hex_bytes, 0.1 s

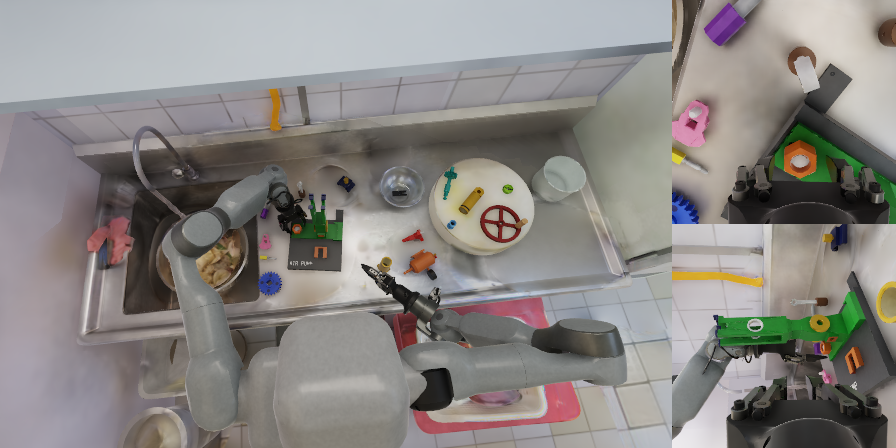R 75 1095 243, -77 17 62, 13 99 -11, 24. L -166 1242 425, 14 97 -21, 84 0 54, 59. Camera 1285, -1 94 34, 100 2 0

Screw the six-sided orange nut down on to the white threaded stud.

800800800800800800BE17FE7F08027DD800771556
